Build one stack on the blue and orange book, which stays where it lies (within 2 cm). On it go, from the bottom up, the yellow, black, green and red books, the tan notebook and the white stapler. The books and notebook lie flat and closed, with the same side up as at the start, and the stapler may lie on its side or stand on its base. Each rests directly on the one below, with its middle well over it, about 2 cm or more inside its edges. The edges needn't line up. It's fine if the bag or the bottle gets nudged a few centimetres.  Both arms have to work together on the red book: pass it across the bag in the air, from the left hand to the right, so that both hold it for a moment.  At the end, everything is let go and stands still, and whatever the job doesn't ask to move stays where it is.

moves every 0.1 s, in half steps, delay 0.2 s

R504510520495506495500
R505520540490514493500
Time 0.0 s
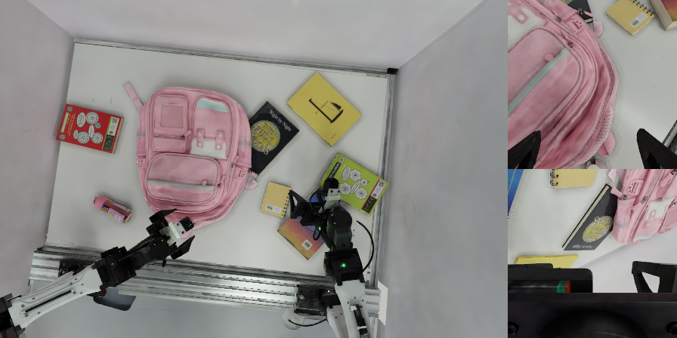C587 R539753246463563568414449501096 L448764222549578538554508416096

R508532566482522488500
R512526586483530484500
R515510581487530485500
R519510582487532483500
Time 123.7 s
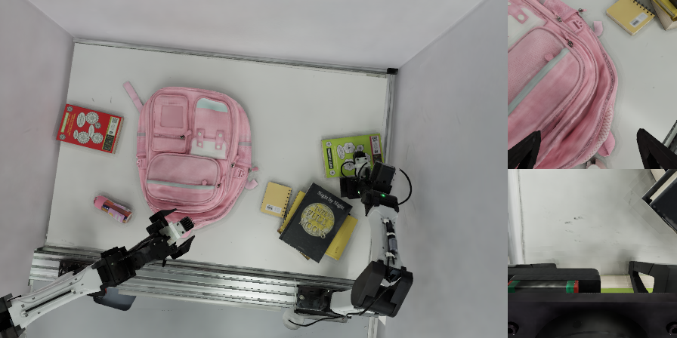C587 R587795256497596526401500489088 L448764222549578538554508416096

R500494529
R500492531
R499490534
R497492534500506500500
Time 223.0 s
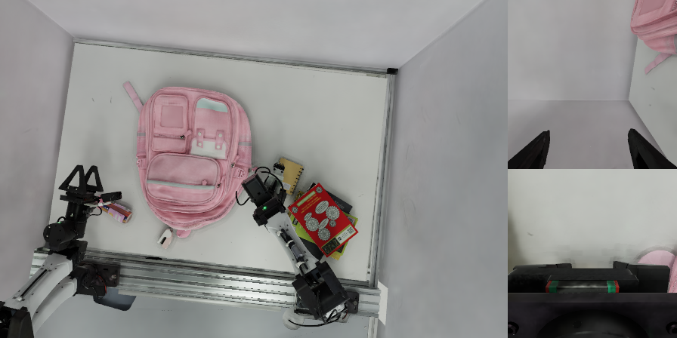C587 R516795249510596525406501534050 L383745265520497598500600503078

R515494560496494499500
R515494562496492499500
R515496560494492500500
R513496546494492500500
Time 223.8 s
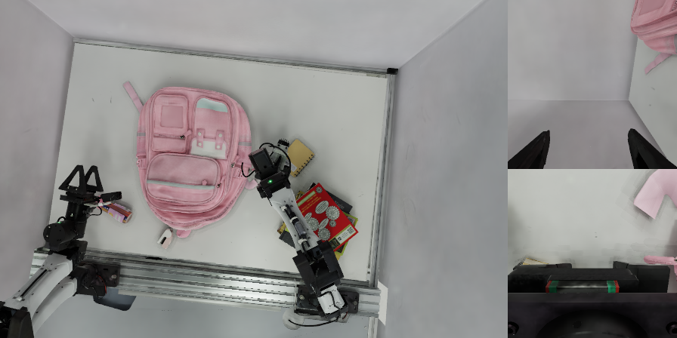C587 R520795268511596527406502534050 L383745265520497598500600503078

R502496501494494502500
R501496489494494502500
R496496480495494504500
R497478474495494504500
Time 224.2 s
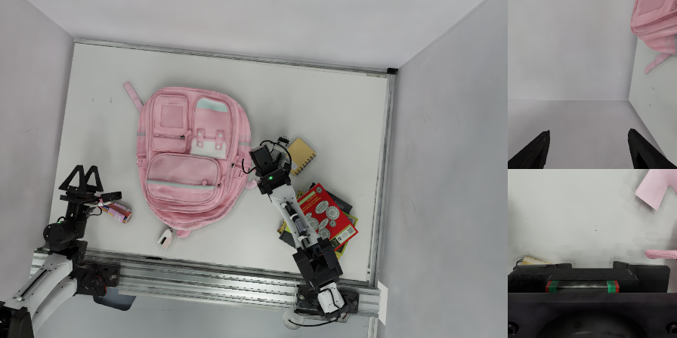C587 R520795269511596526406502533050 L383745265520497598500600503078

R495460466495494504500
R497436466494494502500
R497414468495496504500
R484414467499496504500
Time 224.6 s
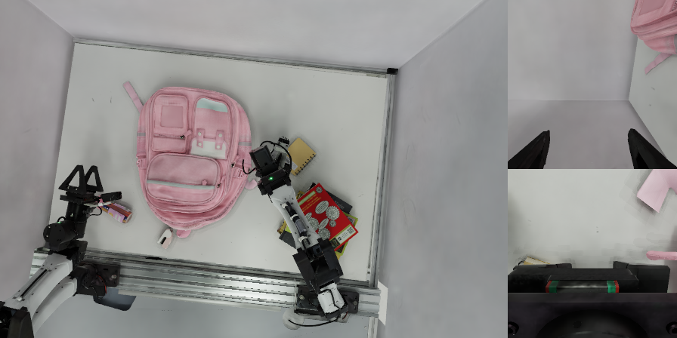C587 R521795267512596524406503533050 L383745265520497598500600503078

R474420468502496506500
R469434469504496507500
R473448472502498506500
R482460474
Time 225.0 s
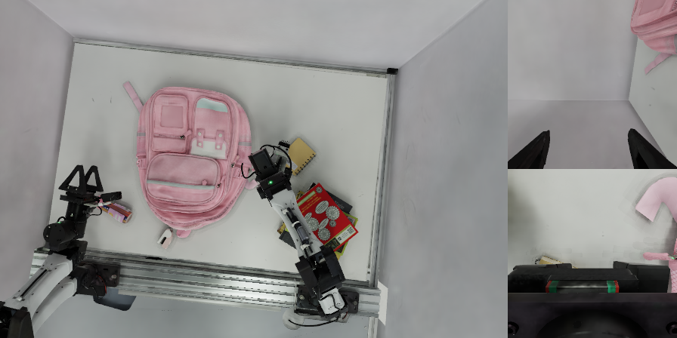C587 R520789263512597523405505532050 L383745265520497598500600503078

R488468472
R488470472
R487472470
R486470473
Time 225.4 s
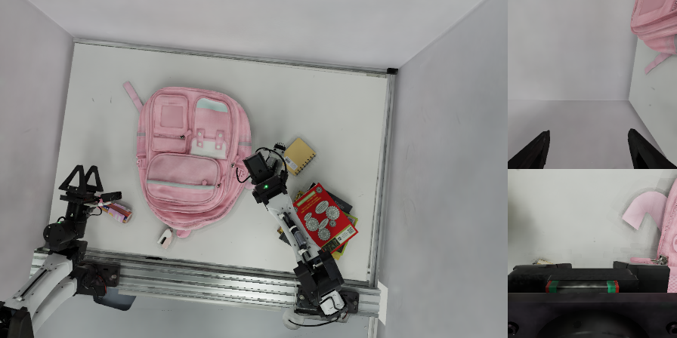C587 R517788261512597523405504532050 L383745265520497598500600503078

R490470478
R494468485504498505500
R497466488504498505500
R496466493505498505500
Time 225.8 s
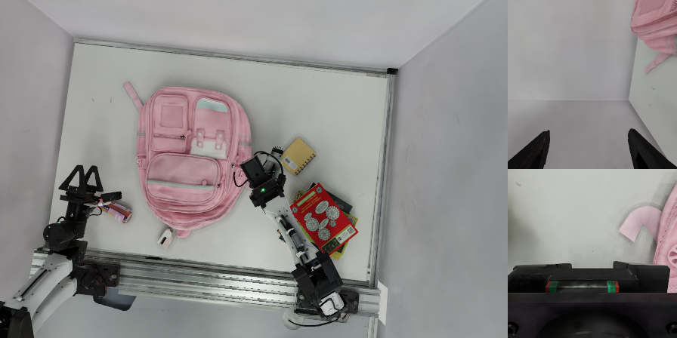C587 R515789258512597522405505531050 L383745265520497598500600503078

R495464495505498505500
R495466495505498505500
R495468495505500505500
R496480495
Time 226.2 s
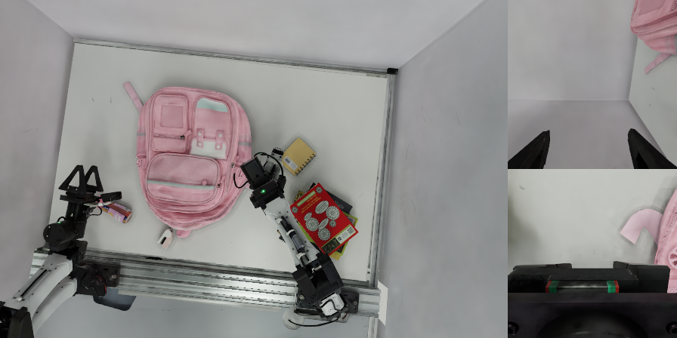C587 R515788258512597522405504531050 L383745265520497598500600503078

R498496494
R501508496
R501512496
R501512496
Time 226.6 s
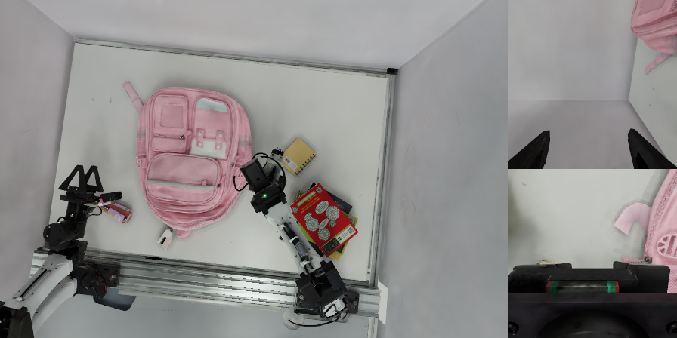C587 R515783258510596526405501531050 L383745265520497598500600503078

R501510498
R501510498
R501510498
R499510498
R499510498
R499510498
R515502508497506503507
R530492517496514507507
R550478531497524513516
R569462547499532519511
R555460549503528518507
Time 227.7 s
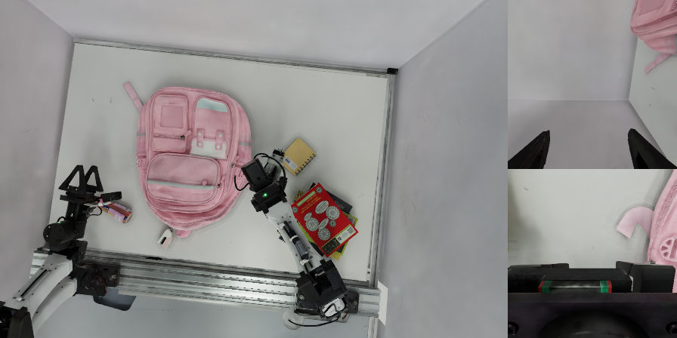C587 R517784257509597522406501535060 L383745265520497598500600503078

R553454549504528520512
R548454547504528520512
R538458537503524518508
R550460544501528518511
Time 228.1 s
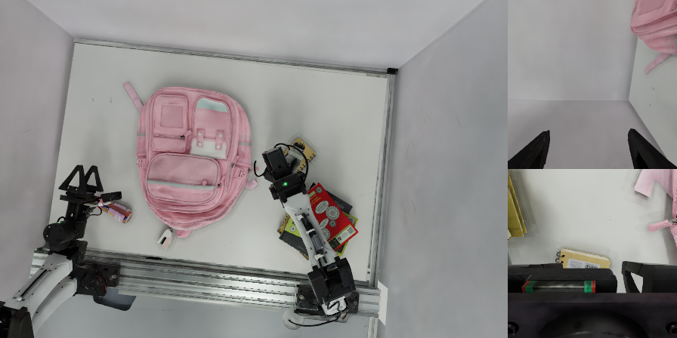C587 R527780264505598520413494549079 L383745265520497598500600503078

R561466545499532519511
R546474539499524517508
R543496534500522515507
R534516526499518513506
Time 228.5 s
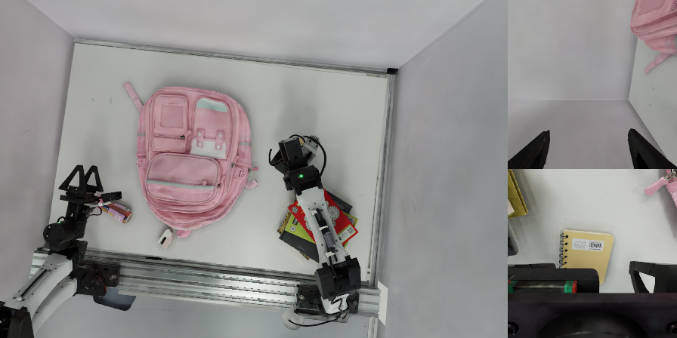C587 R534776269501598520421488560089 L383745265520497598500600503078

R521530521501514510500
R512538520502508508500
R505534519505506505500
R500530516507502504500
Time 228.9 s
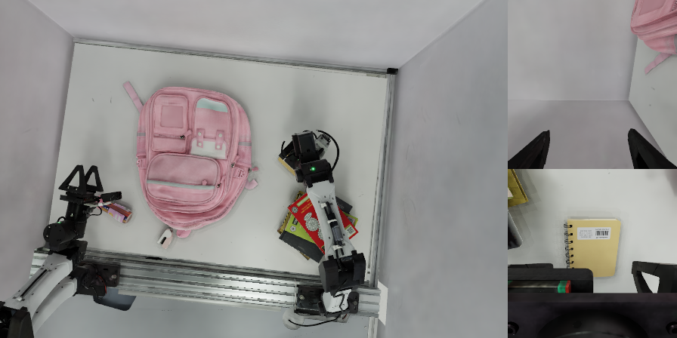C587 R539778272498598518427486567095 L383745265520497598500600503078

R501530518507502504500
R501532518507502504500
R501536518507502502500
R503538518507502502500
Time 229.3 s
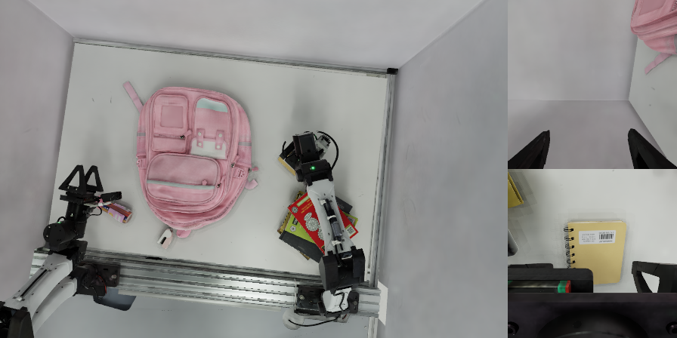C587 R539783271497598517428486568095 L383745265520497598500600503078

R502532516507502502500
R503526518507502502500
R504520520509500502500
R504518520509500502500
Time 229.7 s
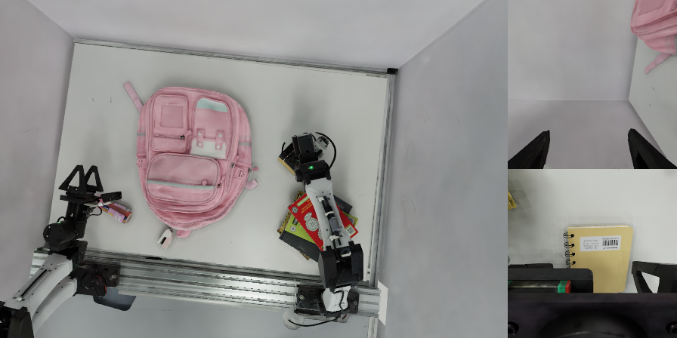C587 R539788271497599517428486568095 L383745265520497598500600503078

R502516516507500502500
R502516516507500502500
R502518516507500502500
R504514513
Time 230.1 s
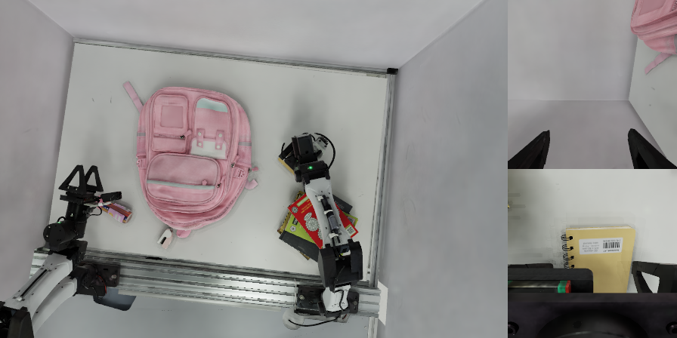C587 R539791272497598518428485568095 L383745265520497598500600503078

R504510513
R504504513
R504502513
R504502513
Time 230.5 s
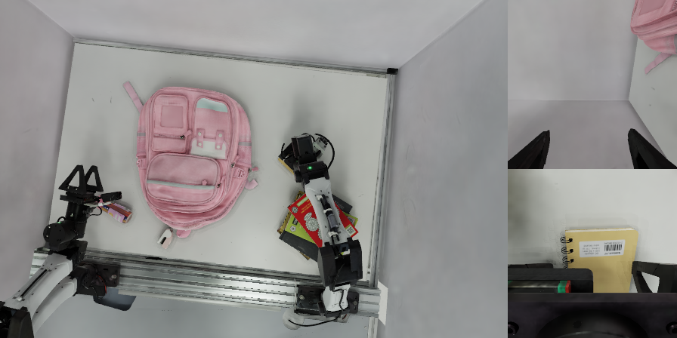C587 R539793272497598519428485568095 L383745265520497598500600503078

R504502513
R505502511
R505502509
R504502505
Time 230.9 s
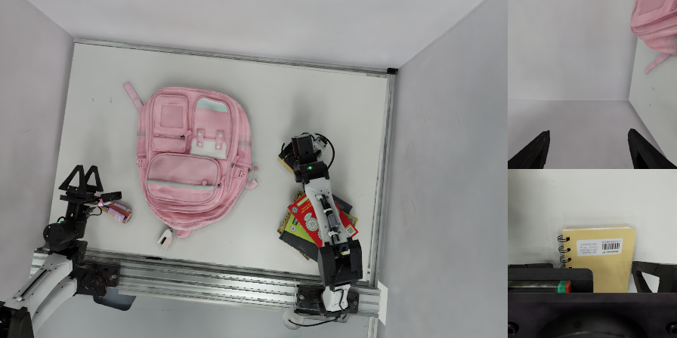C587 R539793273496598520428483568095 L383745265520497598500600503078

hold
hold
hold
hold
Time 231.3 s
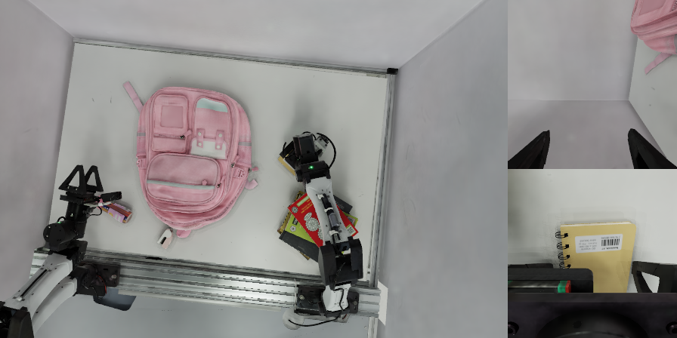C587 R540793274496598521429482568095 L383745265520497598500600503078

R494498500
R488498501
R483502507497500497500
R480502512494500493500
R481502514494500493500
R482508509489500489500
R486510502484502482500
R488512501482502480500
R489514497481502478500
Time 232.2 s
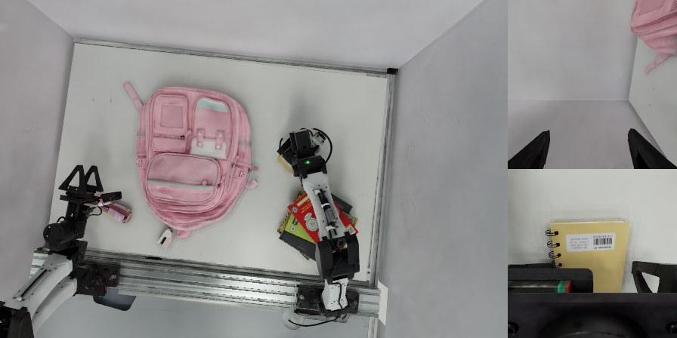C587 R538794276498598518428486568095 L383745265520497598500600503078

R495514489480502481500
R497512488485504485500
R499508488489504491500
R497506488494504493495
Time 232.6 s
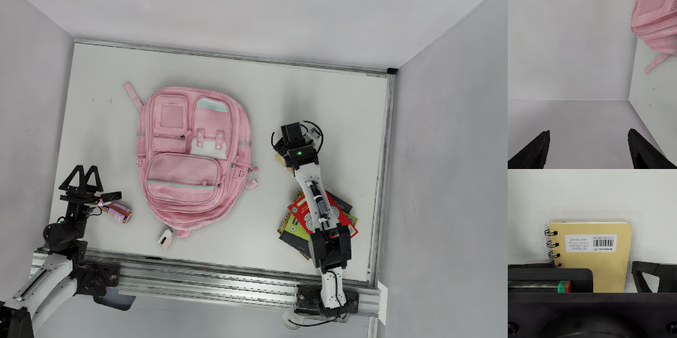C587 R537795278506599511426497568095 L383745265520497598500600503078

R497506488494504493495
R497506488495504495490
R495504491495502497490
R493504491496502499490
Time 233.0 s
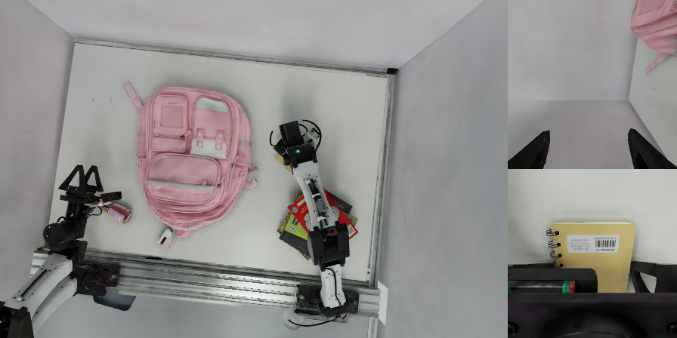C587 R537796277509599509427501569089 L383745265520497598500600503078

R494502493498500499490
R495502495498498501495
R496502495498498501495
R498502494498498501495
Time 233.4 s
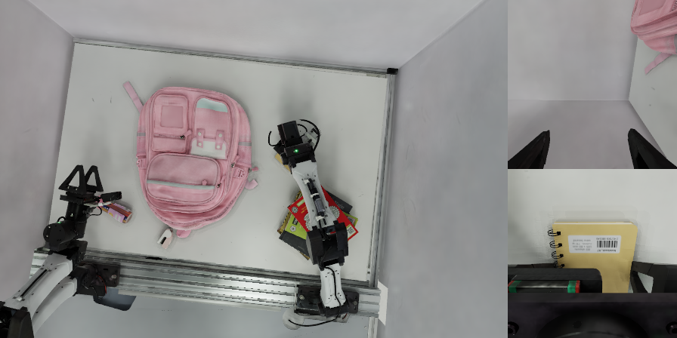C587 R537796277510599509428501570086 L383745265520497598500600503078

R499502496498498501505
R499502496
R499502496
R499502496
R499502496
R499502496
R499502496
R499502496
R501502496
R501502496
R501502496
R501502496
R501502496
R501502496
R501500496
R501496496
R501492496
R501486496
R501482498
R501478498
R501478498
R501478496
R501480498
R502480499
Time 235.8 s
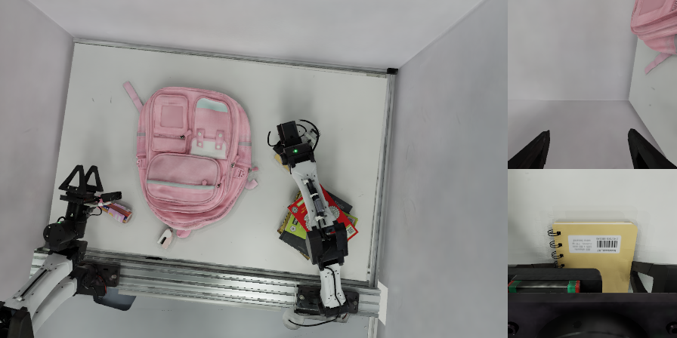C587 R536796277510599509428501569086 L383745265520497598500600503078

R502480499
R502480499
R502480501
R502480506
R501482512
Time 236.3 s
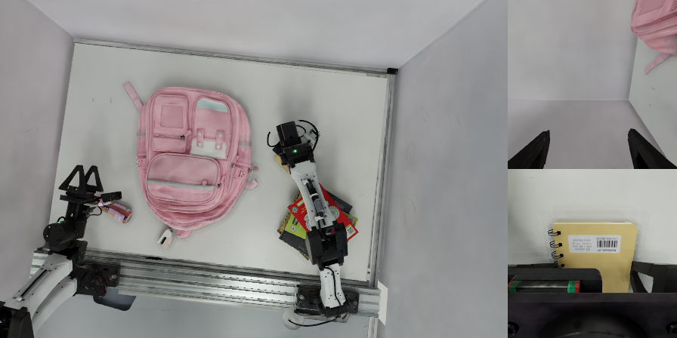C587 R536795276510599506427503569086 L383745265520497598500600503078

R501484518509502502500
R501484525511502501500
R501486525511502501500
R500486523511502501500
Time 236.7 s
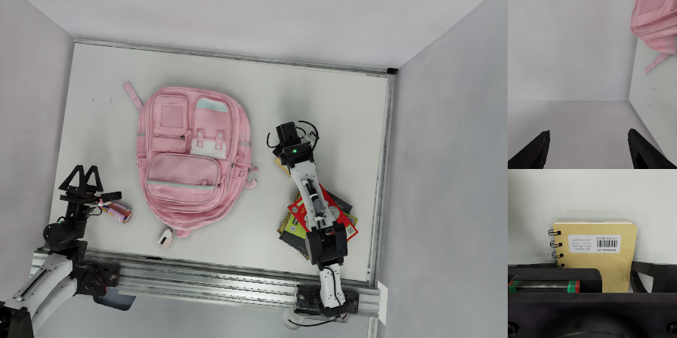C587 R536795274510599503427505568086 L383745265520497598500600503078

R502494514508502500500
R502498508
R502498508
R503498503
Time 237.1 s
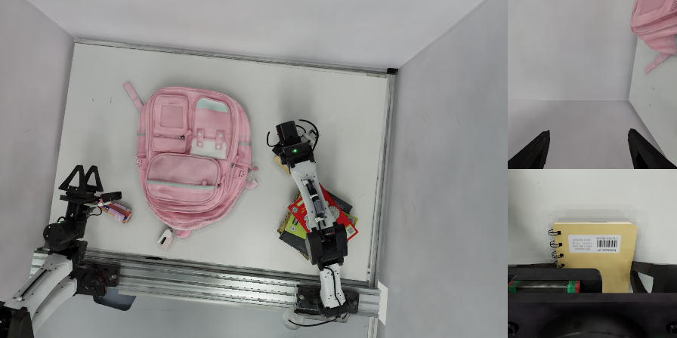C587 R536793276509599506427503568086 L383745265520497598500600503078

R502498501
R504498499
R503496497
R504496499
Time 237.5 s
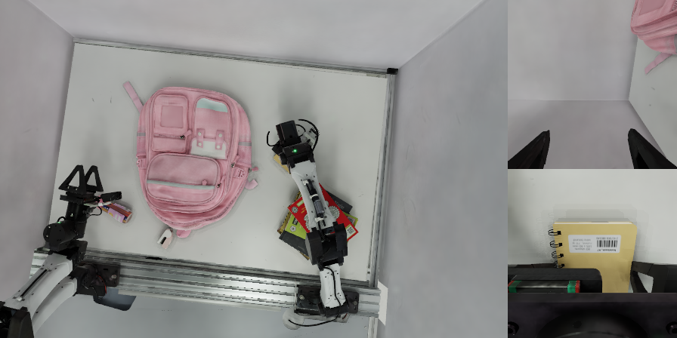C587 R535794277509599507427502568086 L383745265520497598500600503078

R503494497
R502492499
R500492500
R501492502
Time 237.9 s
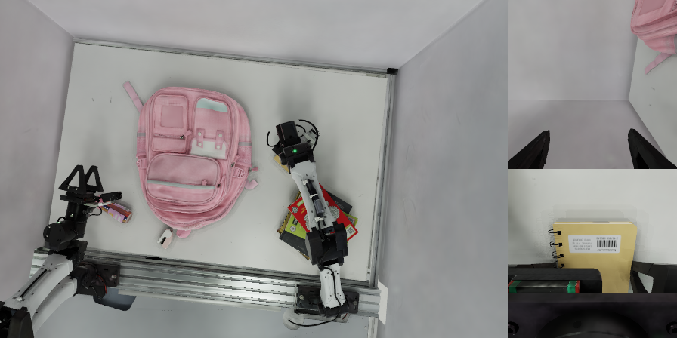C587 R536794276510599507427503568086 L383745265520497598500600503078

R501494502
R501496502
hold
hold
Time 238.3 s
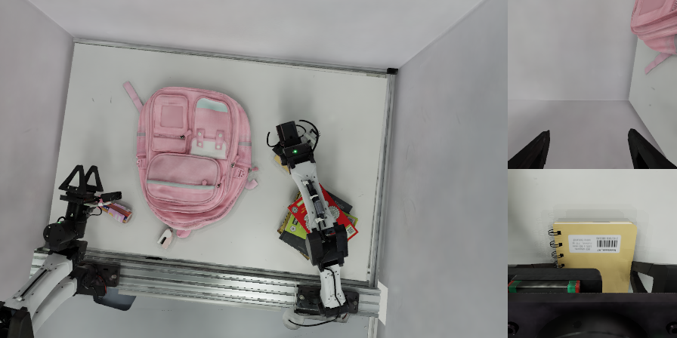C587 R536793276510599508427502569086 L383745265520497598500600503078

hold
R500486500
R500474500
R500452500
R499430502
R499406502
R499394498502500501500
R502386491507500502500
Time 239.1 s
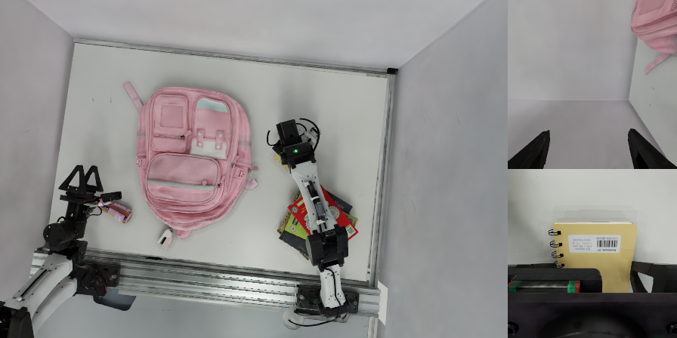C587 R536788278510599509427501569086 L383745265520497598500600503078

R504386484509500502500
R508386471509500502500
R509386466511500503500
R518412445504500501500
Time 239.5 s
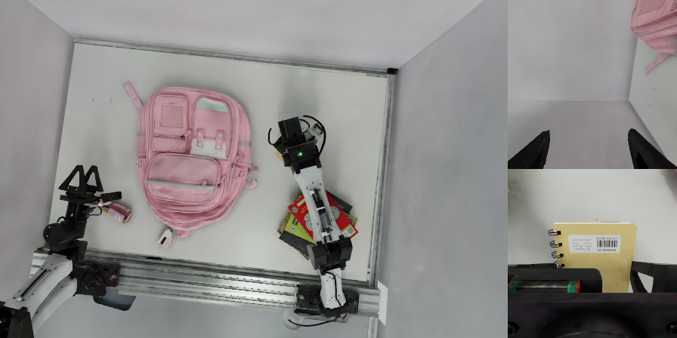C587 R536772278508599514428496569086 L383745265520497598500600503078

R523438425
R521476428491500496500
R523502427486500496500
R524514429484500496500
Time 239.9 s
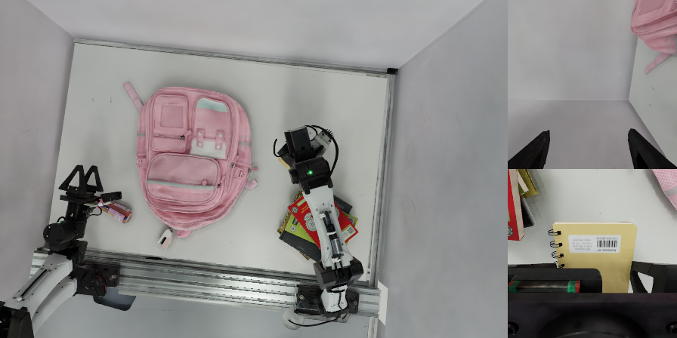C587 R538756270507598520428491569086 L383745265520497598500600503078

R523522435484500496500
R523512433489500497500
R525504433492502500500
R522508440492502500500
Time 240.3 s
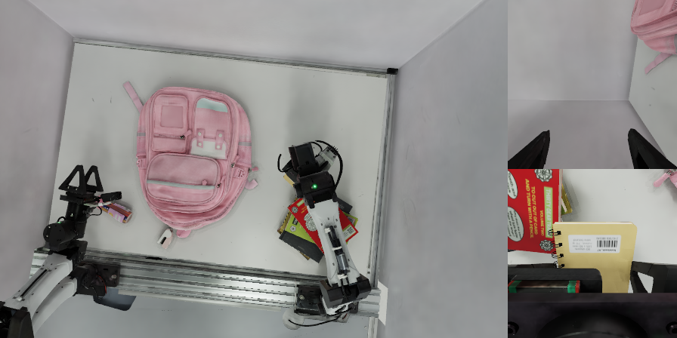C587 R541756258509599513428498569086 L383745265520497598500600503078

R526508437494502500500
R526512437494502500500
R523518442492502500500
R524514437
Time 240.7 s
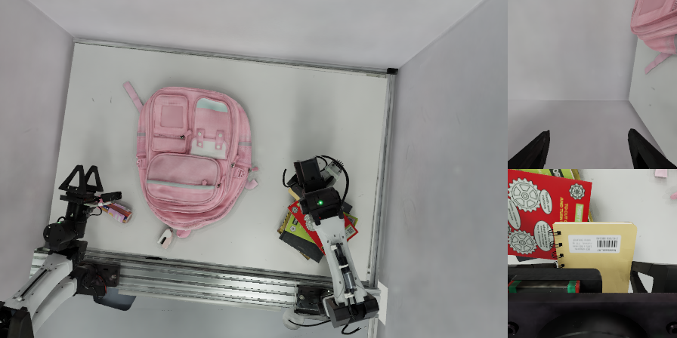C587 R545755246510599510428500569086 L383745265520497598500600503078

R526514437
R523518442
R523516442
R519518451
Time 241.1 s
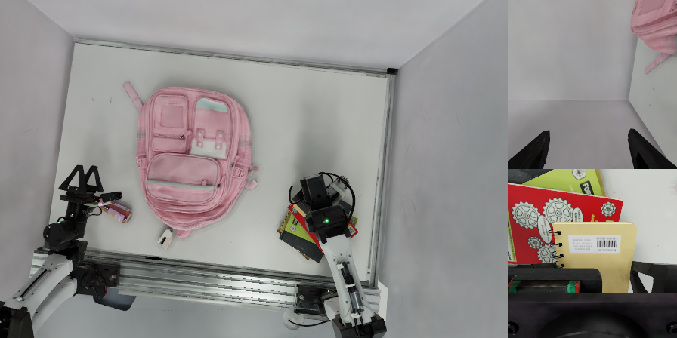C587 R549756234510599508429502570086 L383745265520497598500600503078

R517524450
R515526456
R512526468
R509528474
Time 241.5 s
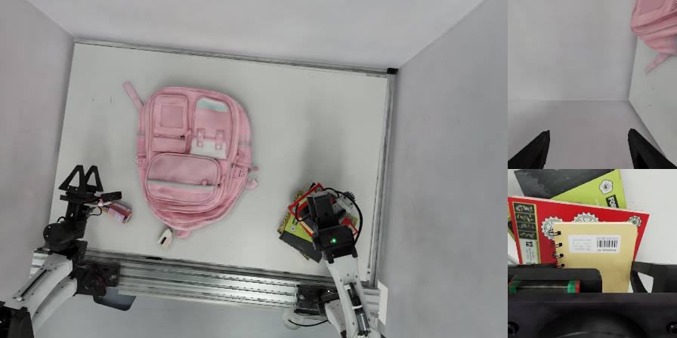C587 R552756226510599510430500571086 L383745265520497598500600503078

R509528479494498500500
R505524488494498500500
R503526497494498500500
R502530501494498500500
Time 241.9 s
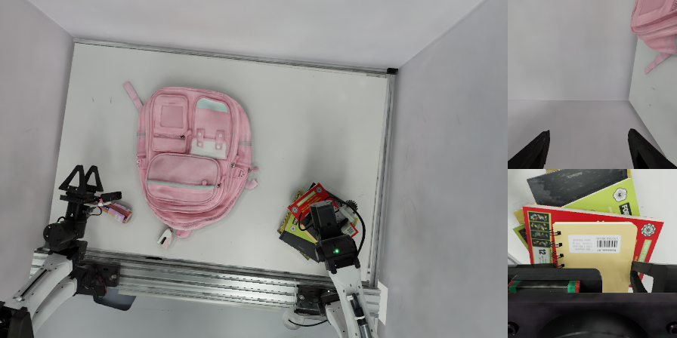C587 R553757222510599510430500571086 L383745265520497598500600503078

R501534502494498500500
R501536502494498500500
R501532502
R501526504
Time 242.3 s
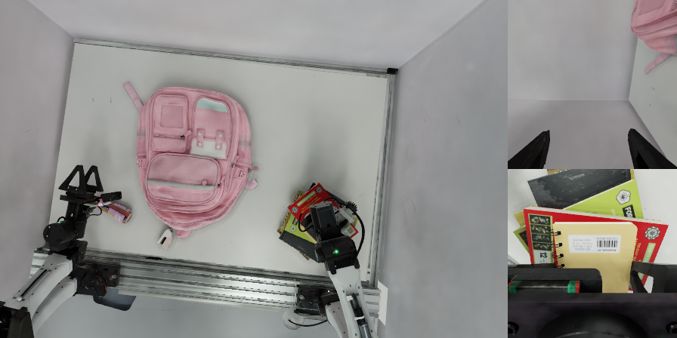C587 R554759221510599509430501571086 L383745265520497598500600503078

R501520504
R501518504
R501518502
R502518501494498500500
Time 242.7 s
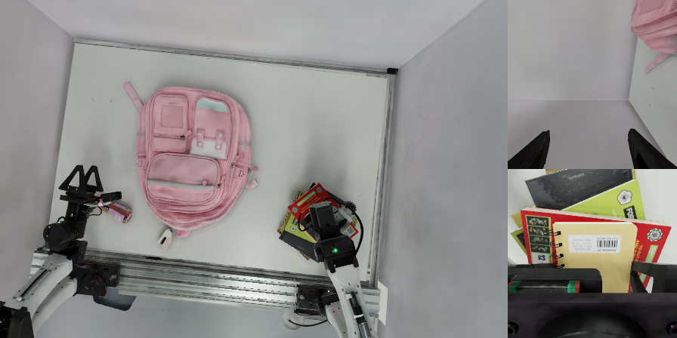C587 R554761221510599510430500571086 L383745265520497598500600503078

R502516501494498500500
R501514502494498500500
R498512501494498502500
R498510499
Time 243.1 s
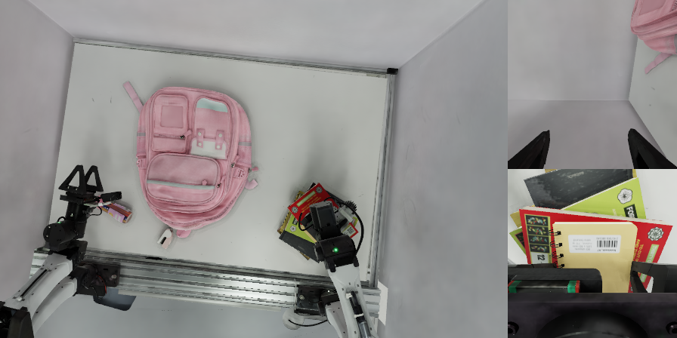C587 R554762221510599509430501571086 L383745265520497598500600503078

R498504499
hold
R496500499
hold
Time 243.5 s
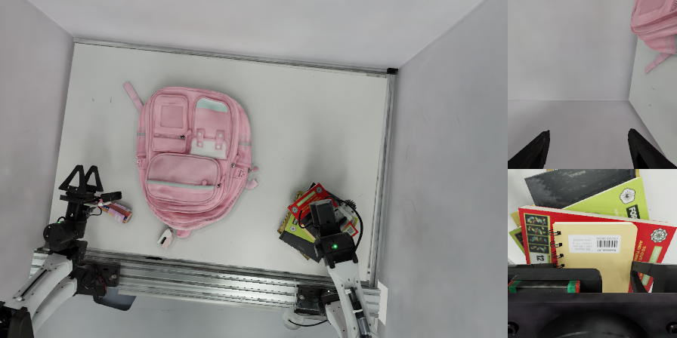C587 R554763221511599508430502571086 L383745265520497598500600503078

hold
hold
hold
hold
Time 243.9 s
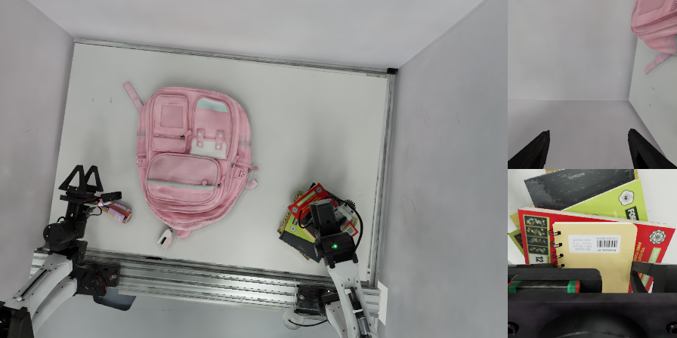C587 R554763221510599507429502571086 L383745265520497598500600503078

R499514498
R498530499
R498538499
R498536501
R496528507
R496522507
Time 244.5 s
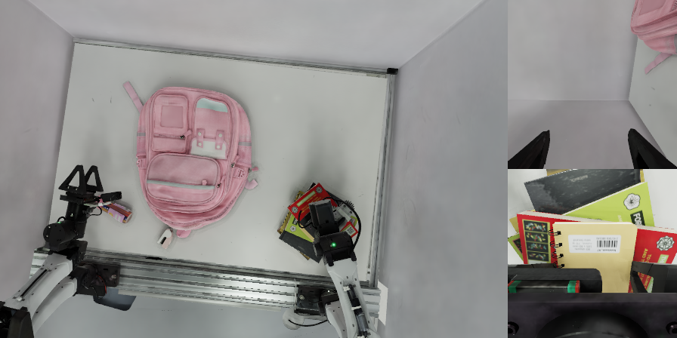C587 R554768220510599505429503571086 L383745265520497598500600503078

R496516507
R497512505
R497506505
R497504503
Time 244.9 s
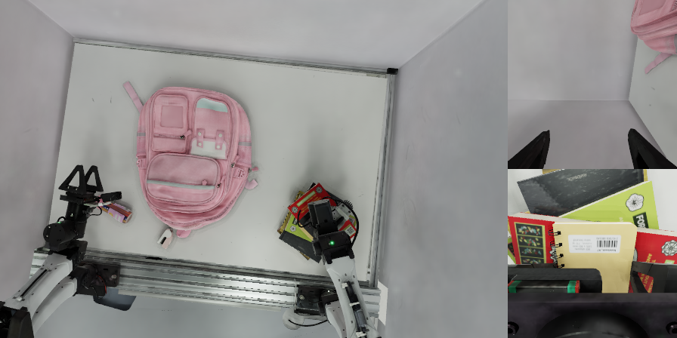C587 R554771221510599507429502571086 L383745265520497598500600503078

R499504502502500499514
R498504501502500499510
R498504501502500499508
hold
